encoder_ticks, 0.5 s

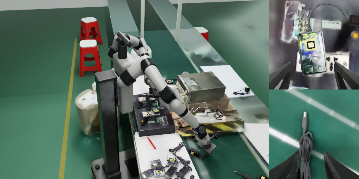R joints -38 71 -69 -62 64 10 -26, 396 -542 40, 38 7 -92, 22 -98 2, 39. L joints -65 27 -100 -123 43 41 -4, 233 -93 139, -10 -46 -88, -98 20 0, 64. Torso joints 705. Base. Camera -473 -1368 1277, 33 76 -56, 92 -39 0
1618,2859,1264,1347,2773,2165,1756,39,1312,2353,909,651,2533,2517,2007,64,705,0,0,2048

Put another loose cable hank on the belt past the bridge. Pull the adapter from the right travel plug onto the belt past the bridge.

1644,2809,1291,1400,2754,2160,1748,36,1347,2317,903,690,2527,2517,2020,62,705,0,0,2048
